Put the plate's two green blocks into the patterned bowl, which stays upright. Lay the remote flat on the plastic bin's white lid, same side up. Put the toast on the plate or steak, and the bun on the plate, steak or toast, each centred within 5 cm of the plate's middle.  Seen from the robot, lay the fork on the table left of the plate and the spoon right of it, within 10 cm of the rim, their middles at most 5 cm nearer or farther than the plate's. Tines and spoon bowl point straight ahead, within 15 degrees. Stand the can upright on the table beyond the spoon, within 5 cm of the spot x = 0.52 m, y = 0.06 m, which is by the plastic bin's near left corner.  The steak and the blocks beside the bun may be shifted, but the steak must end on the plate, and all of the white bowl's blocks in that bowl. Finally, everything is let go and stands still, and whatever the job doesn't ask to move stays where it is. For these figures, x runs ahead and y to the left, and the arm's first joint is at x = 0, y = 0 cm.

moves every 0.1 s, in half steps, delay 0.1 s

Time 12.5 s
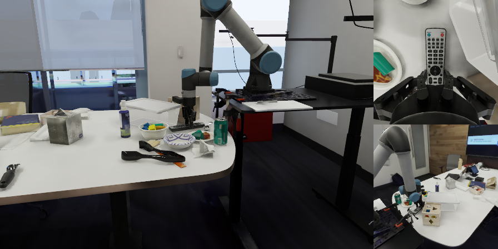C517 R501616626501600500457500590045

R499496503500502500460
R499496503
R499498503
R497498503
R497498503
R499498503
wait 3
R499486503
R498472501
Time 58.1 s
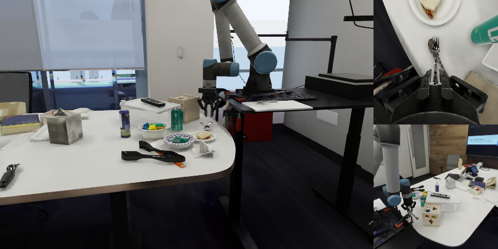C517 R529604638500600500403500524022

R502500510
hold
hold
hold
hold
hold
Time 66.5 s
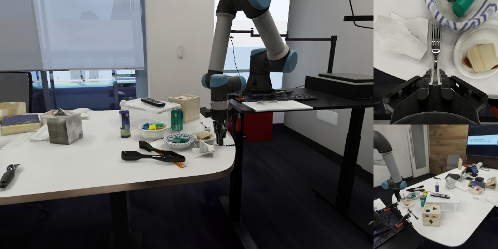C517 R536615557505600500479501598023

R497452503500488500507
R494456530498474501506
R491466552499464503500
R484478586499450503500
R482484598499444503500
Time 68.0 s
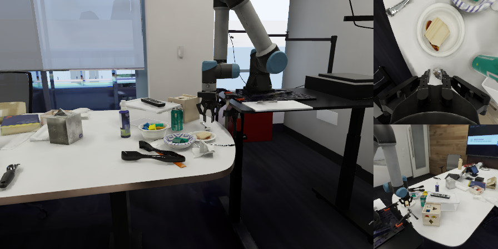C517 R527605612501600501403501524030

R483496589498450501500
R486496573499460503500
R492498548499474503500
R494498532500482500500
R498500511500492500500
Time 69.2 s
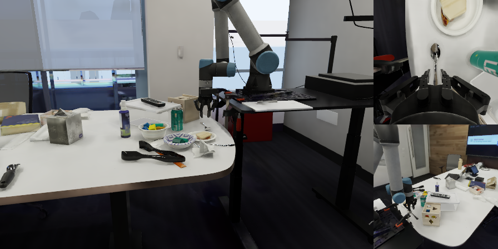C517 R524604634500600500401500483030

R501552497
R501558497
R501550497
R499536498
R499518498500500500485
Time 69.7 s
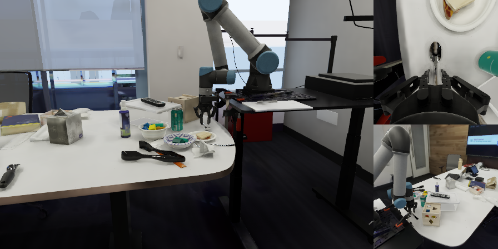C517 R524615634500600500401500483030

R499510498500500500485
R499504498500500500488
hold
R499502498500498500493
R499500498500498500493
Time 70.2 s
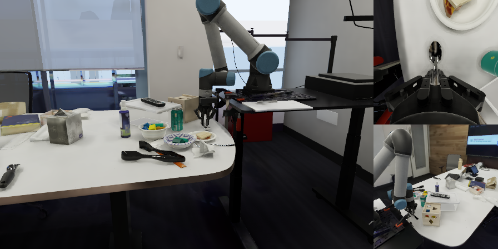C517 R524616634500600500401500483015

R499500498500500500486
R499500498500500500491
R499500498500500500491
R501500497500498500491
hold
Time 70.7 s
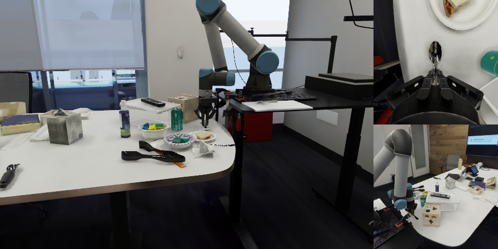C517 R524616634500600500401500483009

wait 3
R500484500
R500468500
R497462492500510500491
R495470485500520500491
R491482476500542500491
R490490472501556502491
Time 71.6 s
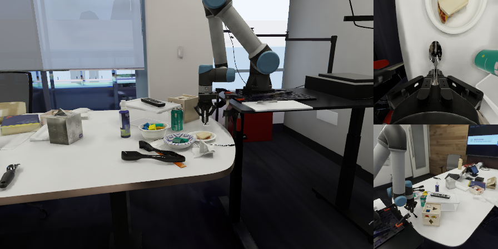C517 R523611632500600500400500491009

R486496462501578502491
R482496456500590500491
R480496450500600500491
R480496450500602500491
R482496449501600502491
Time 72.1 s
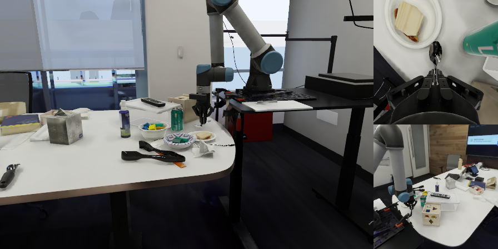C517 R520610622501600500416501554009

R480496450499598503491
R482496457499584503491
R485498463500574500491
R491498476500548500491
R491498482500532500491
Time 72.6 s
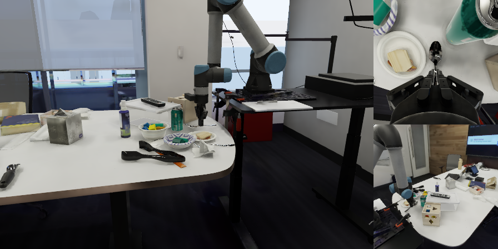C517 R517610613501600500470500595009

R495498493501512502491
R497498497
hold
hold
hold
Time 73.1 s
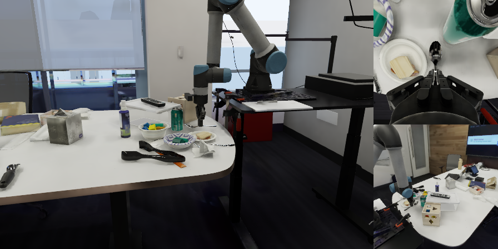C517 R516610611500600500479500598009

R500512500
R500528500
R500536500
R500532500
R500518500
R500508500
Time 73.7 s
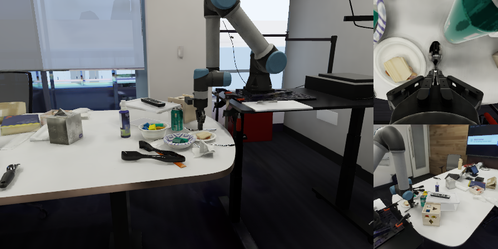C517 R516615611500600500479500598009

hold
hold
R500500500500500500514
R500500500500500500512
R500500500500500500512
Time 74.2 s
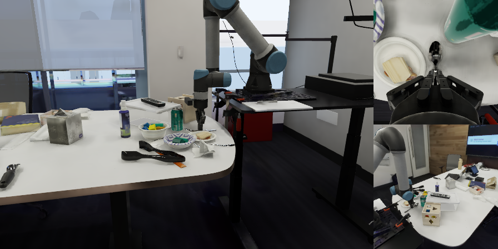C517 R516616611500600500479500598009

hold
hold
hold
R500486500
R500472500
R490456495504502501507
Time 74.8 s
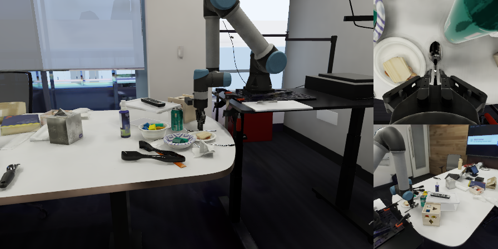C517 R516615611500600500479500598021

R481450490509504501507
R446448468516508503506
R417452453518510502500
R390460438522512503500
R384464433524512502500
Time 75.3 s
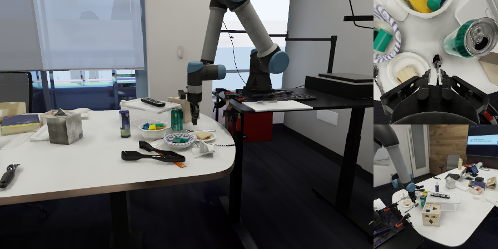C517 R508605607499600509483491598027

R381466430527512503500
R382468432525512504500
R385470435525512504500
R388472436524512502500
R406476445522510501500
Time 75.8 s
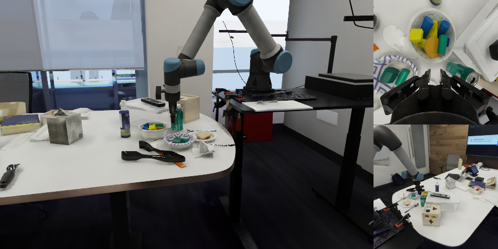C517 R478597590499595530494470595027

R422482454518508502500
R449490472511506502500
R465494481507504502500
R487498494
R497500497
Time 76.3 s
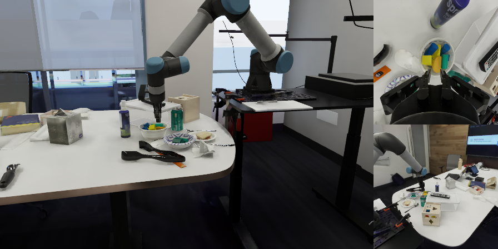C517 R464593582499592540500460592027

hold
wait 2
R501516508497498499500
R500530513493498498500
R499550522493498498500
R498556529
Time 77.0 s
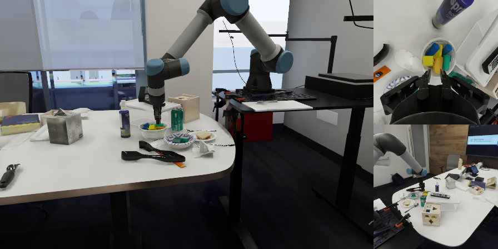C517 R464596582499592538498462592027

R498550529
R497536522
R495518517500502500494
R495510515500502500494
R497504514500502500495
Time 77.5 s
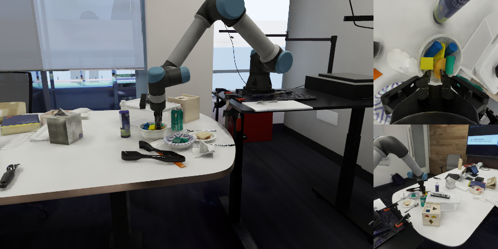C517 R464604584499593537498463593024

R496504512
R496502512500502500493
R493500511500502500493
R496500508500502500480
R497498503500500500485
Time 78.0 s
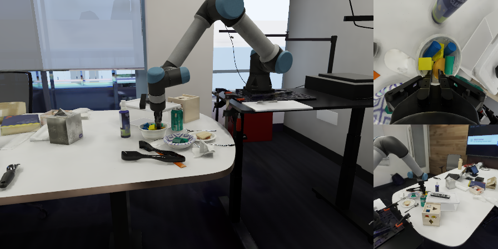C517 R464605586499593537498463593015

R499498503500500500485
R498498501500500500485
hold
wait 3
R501490491
R500480483
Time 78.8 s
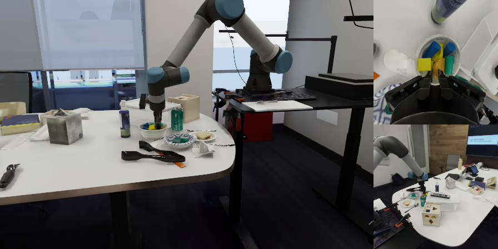C517 R463605586500593537498463593014

R501466472
R502460463
R504446464504498501490
R504436471511498500490
R527440480517498500490
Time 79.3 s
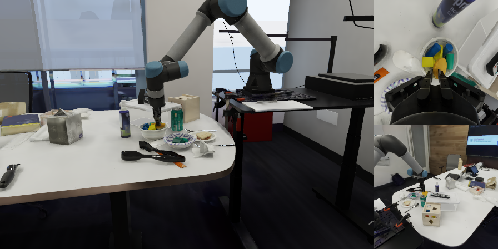C517 R463597582500592539499461592014

R551454482518498502490
R594486483524498502490
R622512484530498502490
R645530484537498502490
R649534482539498501490
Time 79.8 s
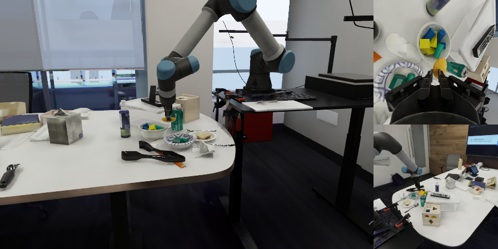C517 R477591581500584554499446584014

R651536484539498501490
R648538485538498499490
R629534487533498499490
R611530490529498498490
R578520491519496500490
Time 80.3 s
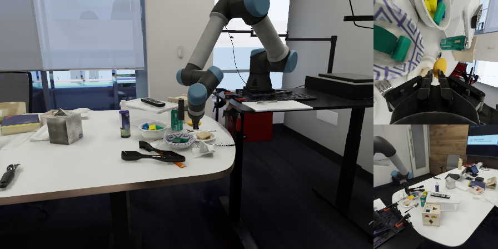C517 R508599579500565576500424565014

R554514491511496500490
R527508492
R517506494
R509504495
R509504495
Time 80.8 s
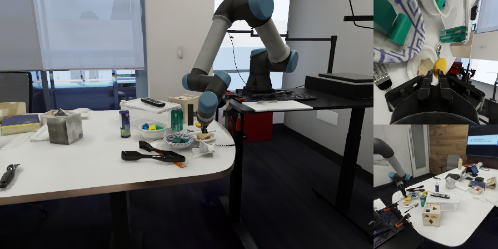C517 R518601578499558581499419558014

R506502498
R504500499
hold
hold
hold
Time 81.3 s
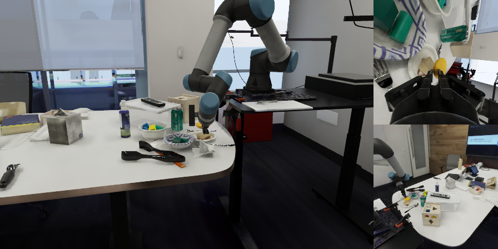C517 R519602578499558582499418558014

hold
R501508496
R500518494
R501526491
R501530491
R500526494
R499522496
R499512498
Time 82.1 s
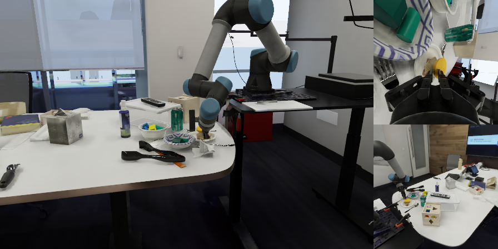C517 R520607576499558582498418558014

R499506498
hold
hold
R499500498500500500523
R500500500502500499523
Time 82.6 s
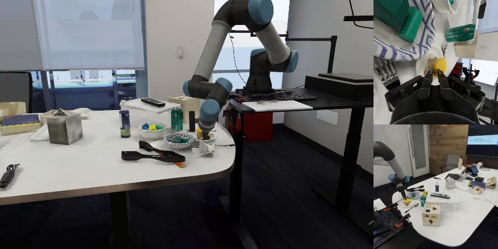C517 R520608576499558582499418558014

R500500500502500499523
R500500500500500500512
hold
hold
hold
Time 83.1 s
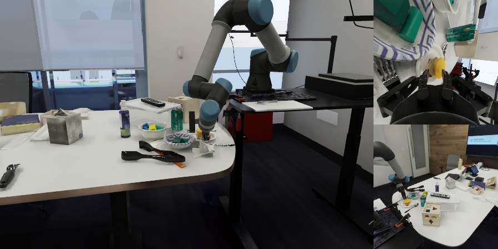C517 R520608576499558582498418558037

hold
R500490487
R499482475
R499456462494500500500
R499438456487500500500
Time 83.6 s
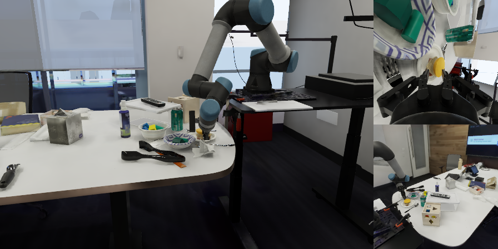C517 R520606573499558582498418558037

R500404460475500501540
R500386466466500500540
R500386477464500500540
R496402484470502498533
R496436495480502499521
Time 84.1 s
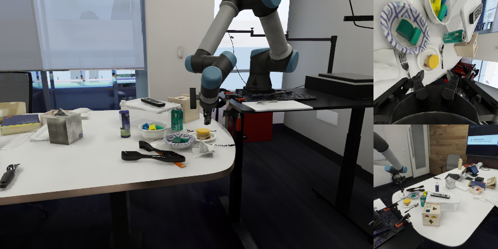C517 R520585565498574568498432574070

R494456500487502498508
R493482505494502500500
R493490505
R494498506
R494498506
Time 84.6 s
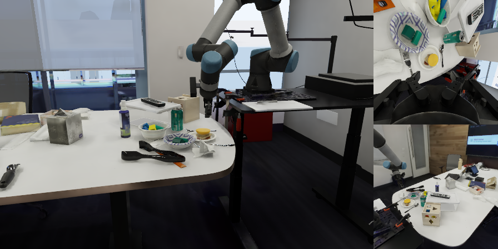C517 R521578564499579562497438579085

R494498506
R494500506
R495500504
R497500503
hold
hold
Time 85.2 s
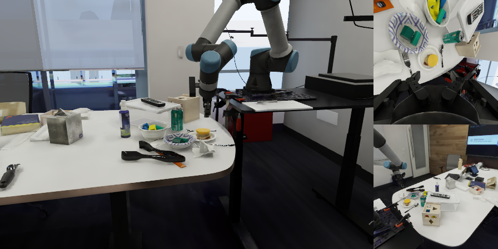C517 R520577564499579562498438579085

hold
hold
hold
hold
hold
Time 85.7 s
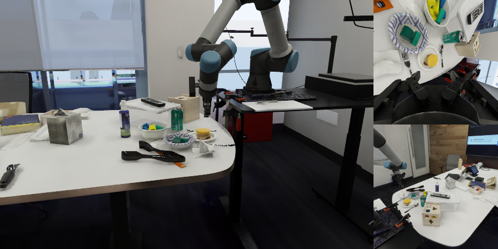C517 R520577565500579562498438579085

hold
hold
hold
hold
hold
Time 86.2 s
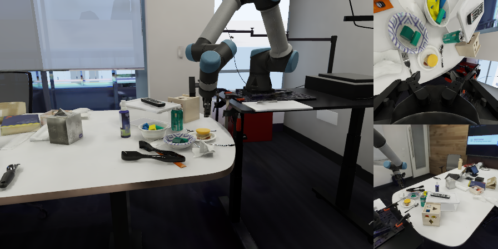C517 R520577565500579562498438579085

hold
hold
hold
hold
hold
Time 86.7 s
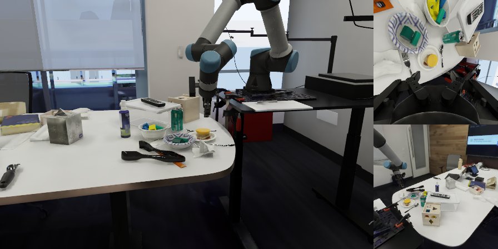C517 R520577565500579562498438579085

done
